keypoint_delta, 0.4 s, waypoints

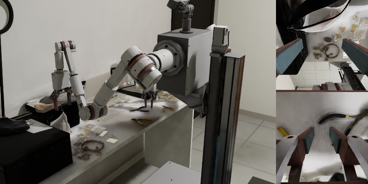R 72 831 2014, 1 100 0, -96 1 28, 33. L -385 656 1565, 0 100 -1, 60 1 80, 78. Camera 865, 0 34 94, 100 0 0

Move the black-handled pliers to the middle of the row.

R453492502483504486496498529
